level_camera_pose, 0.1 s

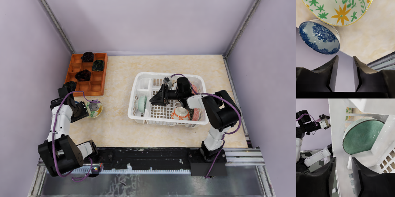R 2 813 438, -97 22 14, 23 97 4, 34. L -437 844 354, -12 96 24, 43 27 -86, 31. Camera 947, -2 87 48, 100 3 0
R500703360403522514523597504034 L391711339488596524543527414031

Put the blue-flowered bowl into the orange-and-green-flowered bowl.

L387710341487596524545527415031
